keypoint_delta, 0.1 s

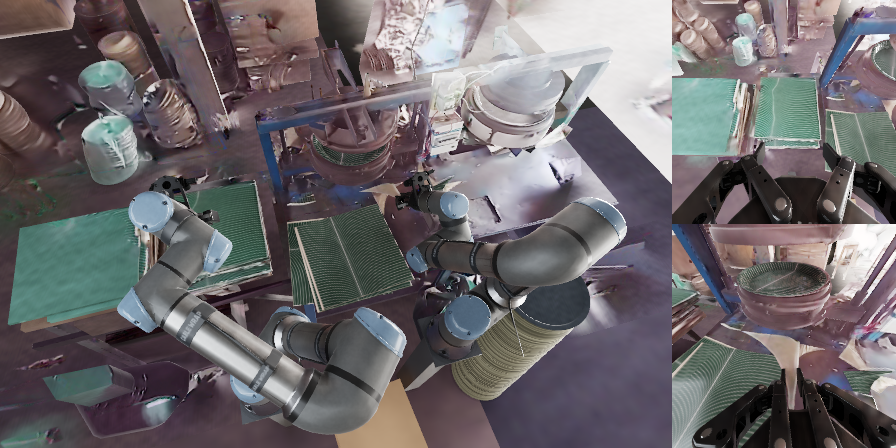R 231 1088 802, -36 70 61, 86 -1 52, 20. L -384 836 524, -12 88 45, 96 -1 27, 88. Camera 1261, 0 85 53, 100 0 0

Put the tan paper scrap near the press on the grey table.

R544513565527515497492514478 L500500500
